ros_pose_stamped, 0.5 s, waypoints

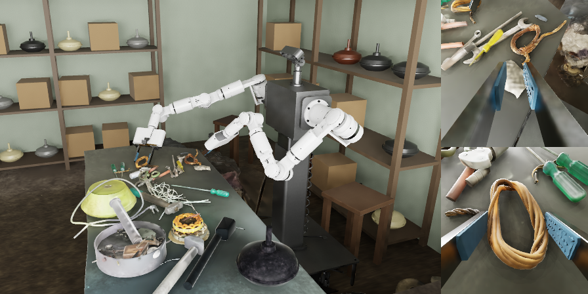R 734 -271 20, 42 59 -69, 83 -56 2, 68. L 443 -79 98, 36 -63 -69, -86 -50 1, 20. Camera 1035 1737 821, -32 -88 -34, -94 34 0
right_pose: {position: {x: 0.7340, y: -0.2710, z: 0.0200}, orientation: {x: -0.811, y: -0.435, z: -0.352, w: 0.174}}
right_gripper: {position: 0.0684}
left_pose: {position: {x: 0.4425, y: -0.0793, z: 0.0982}, orientation: {x: 0.797, y: -0.456, z: 0.342, w: 0.201}}
left_gripper: {position: 0.0202}

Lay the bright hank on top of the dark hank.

right_pose: {position: {x: 0.7150, y: -0.2652, z: 0.0555}, orientation: {x: -0.818, y: -0.419, z: -0.357, w: 0.169}}
right_gripper: {position: 0.0454}
left_pose: {position: {x: 0.4444, y: -0.0769, z: 0.0991}, orientation: {x: 0.796, y: -0.456, z: 0.344, w: 0.200}}
left_gripper: {position: 0.0204}
